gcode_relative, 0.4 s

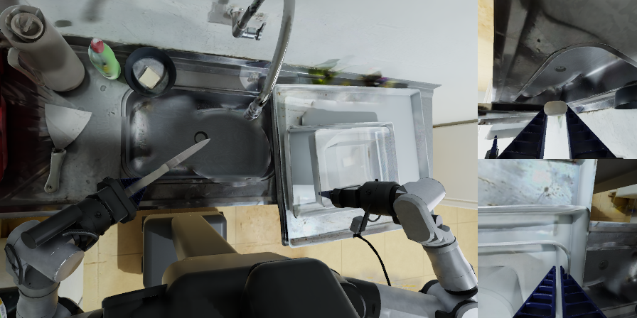R 211 -334 155, -11 22 -97, -9 97 23, 9. L 249 213 91, 36 -56 -75, 84 54 1, 26. Camera 304 191 897, 2 -31 -95, 0 -95 31

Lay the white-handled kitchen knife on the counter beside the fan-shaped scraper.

T1 G91 G1 X0.0 Y0.0 Z0.0 A0.0 B0.0 C0.0 S0.0
T2 G91 G1 X-10.1 Y18.8 Z-7.6 A1.6 B1.5 C2.1 S0.0
